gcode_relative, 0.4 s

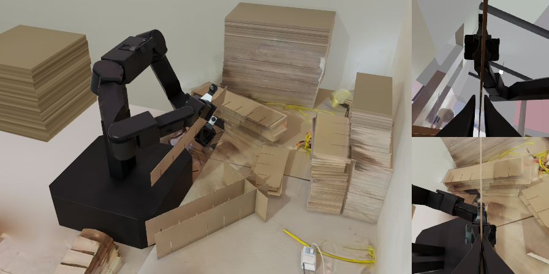R 399 -84 369, -1 85 -52, 93 -19 -32, 1. L 364 -68 255, 17 -60 78, -92 20 34, 11. Camera 908 -1529 1274, -28 78 -56, 94 34 0

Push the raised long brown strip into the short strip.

T1 G91 G1 X2.0 Y-25.0 Z15.2 A-1.4 B0.4 C-1.1 S0.0
T2 G91 G1 X-2.6 Y15.0 Z-24.2 A1.8 B0.0 C1.3 S40.4
